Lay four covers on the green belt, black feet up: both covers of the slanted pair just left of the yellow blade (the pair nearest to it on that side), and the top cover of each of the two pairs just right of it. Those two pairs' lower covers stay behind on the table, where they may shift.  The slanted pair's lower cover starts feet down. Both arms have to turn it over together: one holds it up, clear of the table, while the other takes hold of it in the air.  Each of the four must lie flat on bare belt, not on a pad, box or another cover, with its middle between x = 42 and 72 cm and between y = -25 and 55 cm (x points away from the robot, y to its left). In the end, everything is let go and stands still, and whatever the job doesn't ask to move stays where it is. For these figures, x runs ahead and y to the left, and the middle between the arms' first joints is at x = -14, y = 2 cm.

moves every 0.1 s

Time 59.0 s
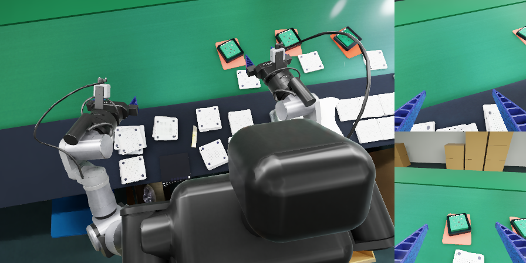C576 R566691379470527592595498531104e600687253 L437692333508558581599501489104e442679222

Le489492493
Le478484487
L500502499e475479486
L501502499e476478488
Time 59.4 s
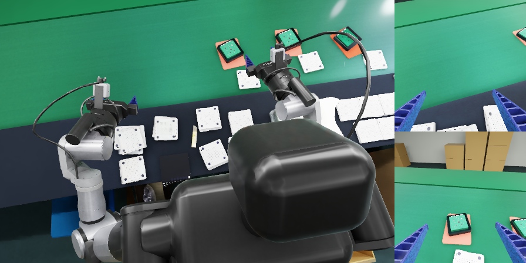C576 R566691379470527592595498531104e600687253 L436691334508557581599501490104e434673218

L501503498e477476489
L501503498e478475490
L502502499e475469491
L502502499e473464492
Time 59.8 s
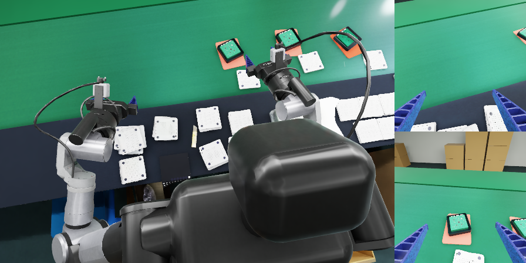C576 R566691379470527592595498531104e600687253 L436691334507558581599502490104e427664215

L502503498e473461493
L502503498e474459495
L502502499e475456498
L502502499e476454500
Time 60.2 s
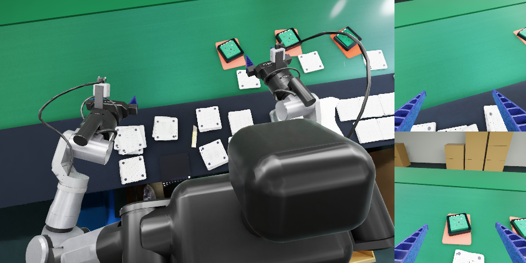C576 R566691379470527592595498531104e600687253 L436691334507558581599502490104e419653214

L501502498e479453502
L501502498e481453505
L502502498e483453507
L502502498
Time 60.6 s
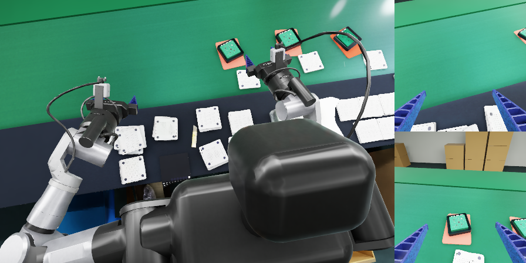C576 R566691379470527592595498531104e600687253 L436691334507558581599502490104e414641215

L502502498
L502500499
hold
hold
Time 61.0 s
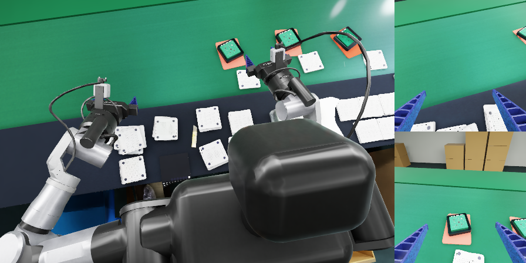C576 R566691379470527592595498531104e600687253 L436692334508558581599501489104e413637216

hold
hold
hold
hold
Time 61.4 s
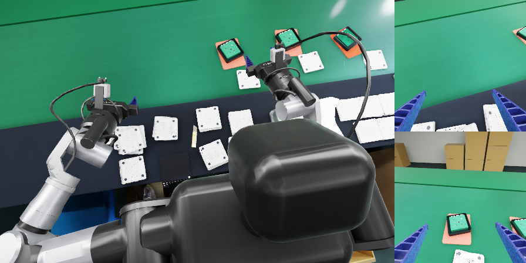C576 R566691379470527592595498531104e600687253 L436692334508558581599501489104e412636216

hold
hold
L500501500501504501500
L501501499502507502500
L500505497503511505500
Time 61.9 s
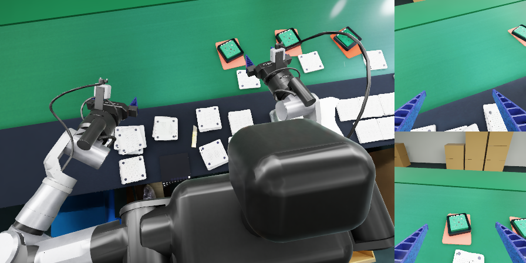C576 R566691379470527592595498531104e600687253 L438691334514556582598504481104e412632216

L503507496504515506500
L503513493503515507500
L505516492503515508500
L508518491502516507500
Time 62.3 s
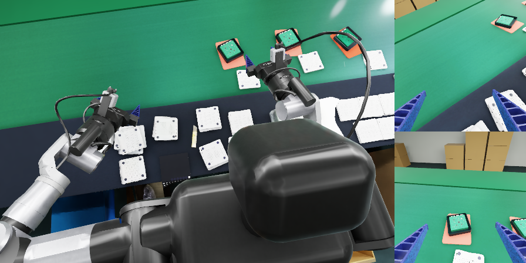C576 R566691379470527592595498531104e600687253 L441696331528553580590514459104e410622220

L509519490501516507500e498474527
L509522489500516508500
L512523489499516508500
L513524489499517508500
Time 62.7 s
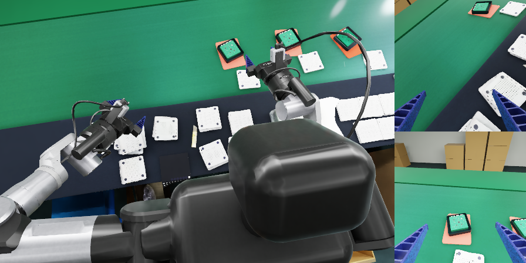C576 R566691379470527592595498531104e600687253 L447706325541557571575523438104e410616230

L514525489499517508500
L515526490498516507500
L515526490497516507500
L513526490496516507500
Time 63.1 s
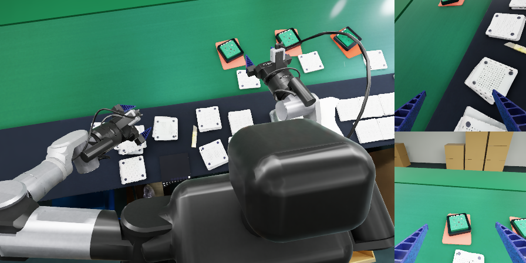C576 R566691379470527592595498531104e600687253 L453717320550565557555527421104e411619238

L513526490495516507500
L511526491495516506500
L510524493495515506500
L504514498497508504500
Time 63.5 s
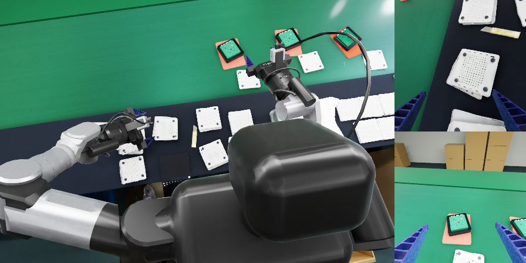C576 R566691379470527592595498531104e600687253 L458727315555573541534525409104e413621248

L504511499496508503500
L504515496495511503500
L505513499496510503500e506510513
L501511500496508503500e505511509
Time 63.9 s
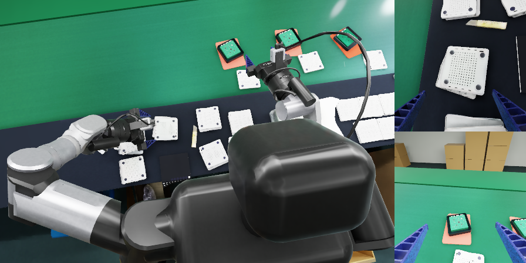C576 R566691379470527592595498531104e600687253 L460733313557578527520519404104e416623255

L503508502497508502500
L502507502497506502500
L501506501498505501500
L500506501498505501500
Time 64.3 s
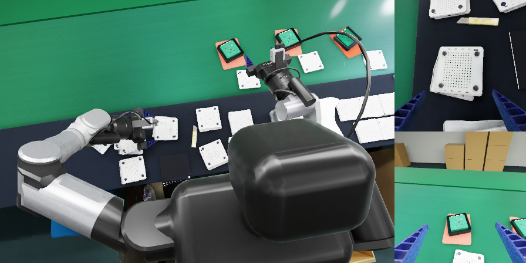C576 R566691379470527592595498531104e600687253 L461736313558580518511514402104e418626259

L499506502498506502500
L500506502497506502500e505512506
L500505502497505501500e503512502
L501501504
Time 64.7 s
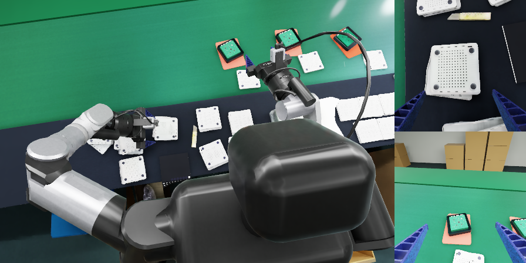C576 R566691379470527592595498531104e600687253 L461739312557581510503510401104e420630261

L500499504
L500499502
L500499502
L501499502
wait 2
L504509505500500499500
L507517508499500498500
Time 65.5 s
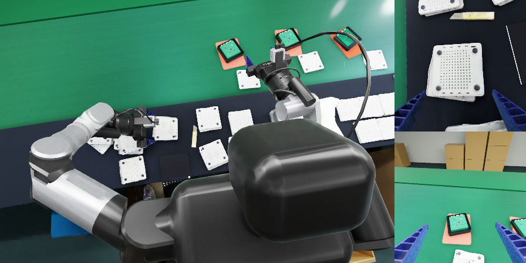C576 R566691379470527592595498531104e600687253 L462741314558581510503510401104e421632262

L507514505
L501510502
L500509501
L501511500
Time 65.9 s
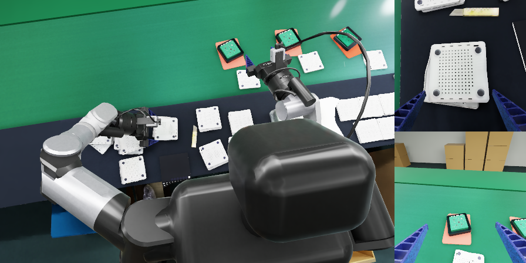C576 R566691379470527592595498531104e600687253 L463745315559581509503509400104e423637264

L501510500
L500506499
L500502501499500499500
L500501504498500499500
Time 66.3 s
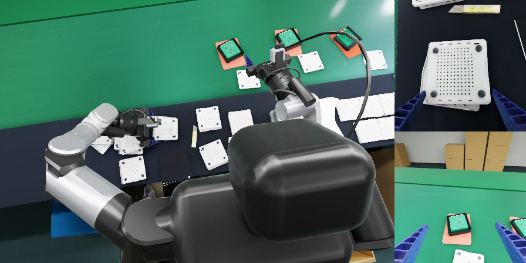C576 R566691379470527592595498531104e600687253 L463748315559580508504508400104e425640265

L500502505498502500500
L501501505498503500500
L501502505497503500500
L500503505496503500500
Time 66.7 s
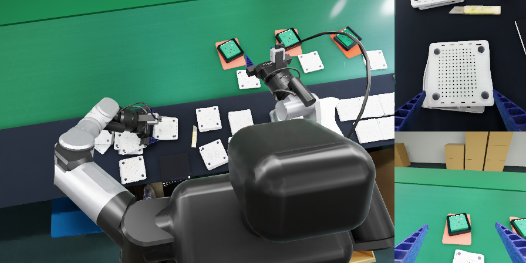C576 R566691379470527592595498531104e600687253 L464748317560580502500503400104e429642269

L499503504496502500500
L498502503496501501500
L498501501498500501486
L499501500499500500486
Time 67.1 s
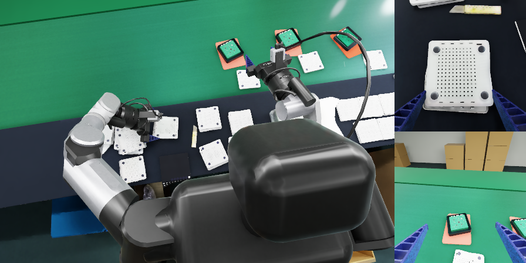C576 R566691379470527592595498531104e600687253 L464749318560580498499499400101e433645272

L499501499499500500490
L500501500500500500491
L500501499500500500491
hold
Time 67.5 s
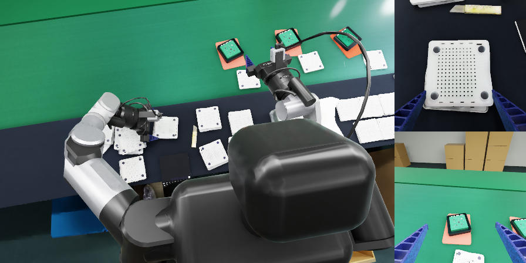C576 R566691379470527592595498531104e600687253 L464749318560580498499499400101e433645272

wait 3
L500494499
L500488499
L500487503501496500490
L500489504501493501490
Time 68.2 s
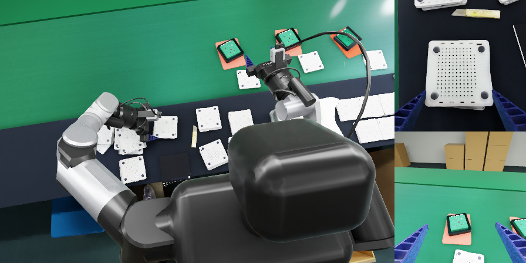C576 R566691379470527592595498531104e600687253 L463746318559580501503499400101e430641271

L499488506500488500490
L498485511500484500490
L495487515500483500490
L495488519500483500490e491492491
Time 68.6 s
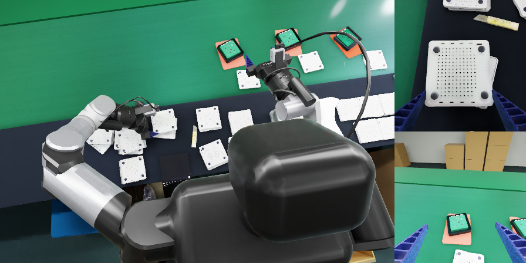C576 R566691379470527592595498531104e600687253 L461741322557581514526498403101e425635267

L492491523500483500490e494496494
L492492527502483500490
L490495529501482500490
L489496530500482500490
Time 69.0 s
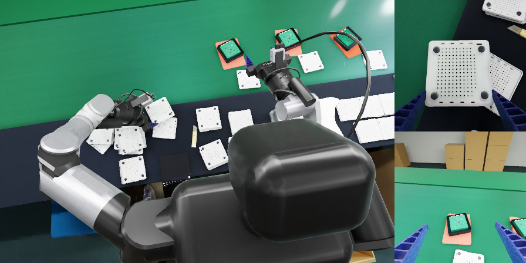C576 R566691379470527592595498531104e600687253 L457739333551581528550499414101e424634267

L487499532501483501490
L487500533501483501490
L487503532500482500490
L487504532501483501490
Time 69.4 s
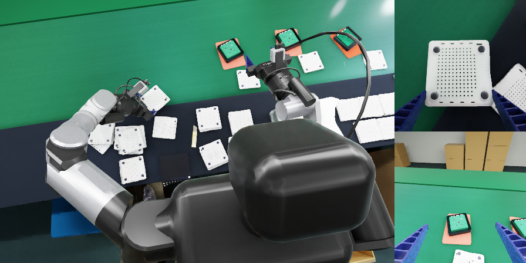C576 R566691379470527592595498531104e600687253 L452740345541582541571499430101e427636270

L487506529501483501490
L489506527501483500490
L493503517500490500490
L494504514500491501490
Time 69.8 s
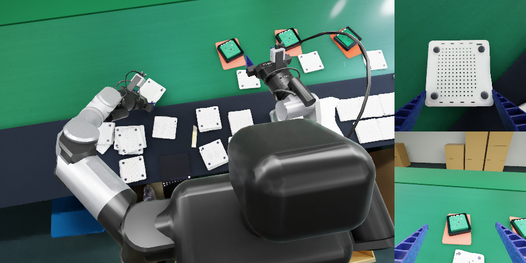C576 R566691379470527592595498531104e600687253 L448743354532582548584500445101e432639274

L493506516501487501490e507508504
L496506514501489500490e507509503
L498505511501490499490
L497505509500491500490
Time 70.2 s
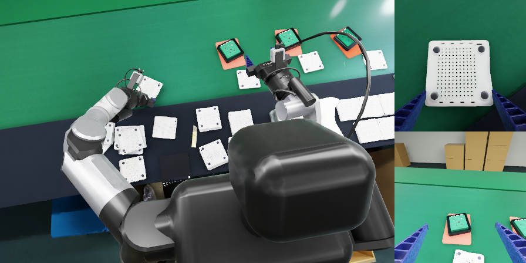C576 R566691379470527592595498531104e600687253 L446747358523582553591500459101e435641276

L498505506500493501490
L498503507501493500490
L500503505501495500490
L500504504500494500490
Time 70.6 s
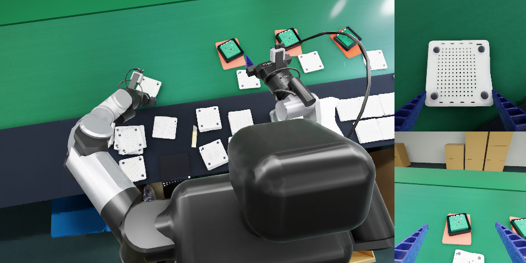C576 R566691379470527592595498531104e600687253 L445749360518582555595501468101e437642277

L499504504500493500490
L500503504501495500490
L500500503
L501499502
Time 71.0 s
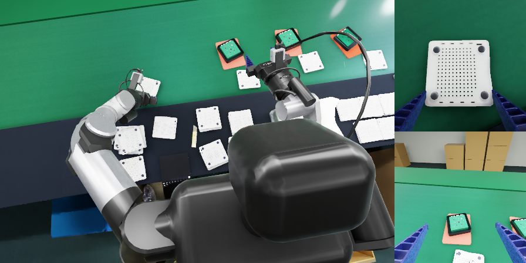C576 R566691379470527592595498531104e600687253 L444751360514582556596501473101e439642279

L501499502
L501499502
L501498502
L501498502
L501499502
hold
L501501501
L500503500
L500504500
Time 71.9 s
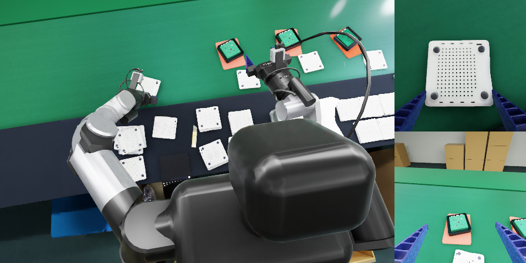C576 R566691379470527592595498531104e600687253 L445751361514581556597501474101e439643279

L500505500
L501505500
L500505499
L500504499
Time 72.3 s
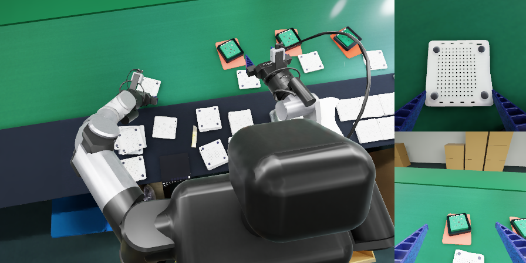C576 R566691379470527592595498531104e600687253 L445752361514581557597501475101e440645278

L500505499
L500500500500500500490
L500500500
hold
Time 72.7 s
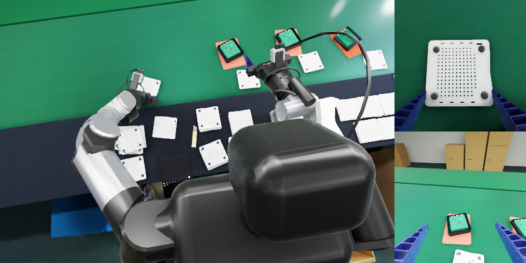C576 R566691379470527592595498531104e600687253 L445753362514581557597501475101e440645278

hold
hold
hold
L500500499500500500514
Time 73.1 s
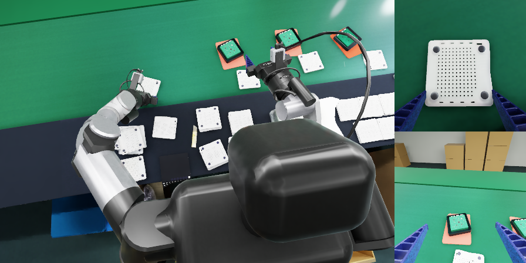C576 R566691379470527592595498531104e600687253 L445753362514581557597501475101e440645278

L500499500
L501494500
L499489500
L500487500500504500500
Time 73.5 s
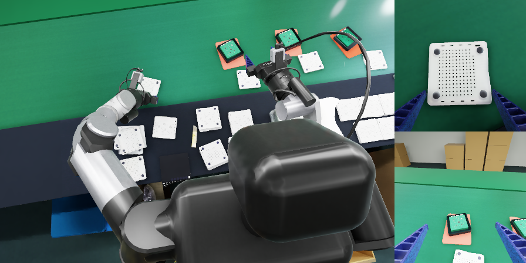C576 R566691379470527592595498531104e600687253 L445750361515581556596501473103e439642278

L502489499499508500500
L511486495499513499500
L518483491499516499500e486493491
L526484488499516499500
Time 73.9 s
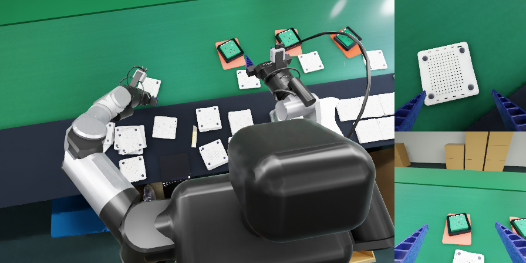C576 R566691379470527592595498531104e600687253 L450744358526582551589500455103e435639276

L533486487499514498500
L527489489499512499500
L525491489499511499500
L528493486499512499500
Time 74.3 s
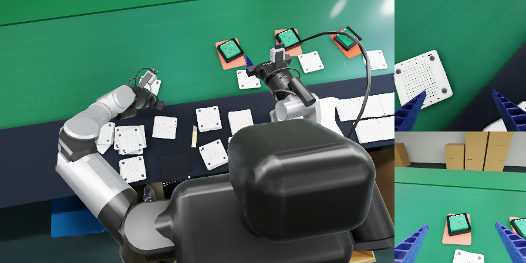C576 R566691379470527592595498531104e600687253 L462740353536582544580497440103e433635276

L532493485500512499500
L532493485500511500500
L531494484499511500500
L531495485499511499500e500498500
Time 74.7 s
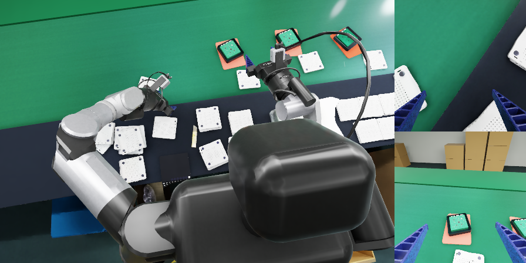C576 R566691379470527592595498531104e600687253 L475738347543582536569496427103e433632277

L531497484499511499500e500502500
L533497484499510499500
L533497484499511499500
L534498484499512499500
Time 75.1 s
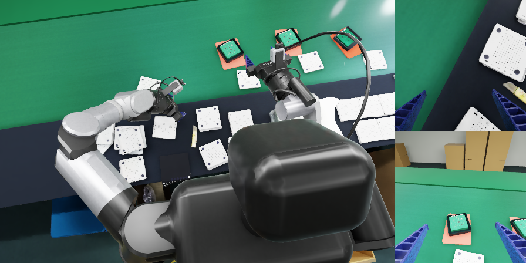C576 R566691379470527592595498531104e600687253 L488737340549582528557494418103e434632278

L533499484499512499500
L533499485499512499500
L530501486499513499500
L527501488500513499500e508512503
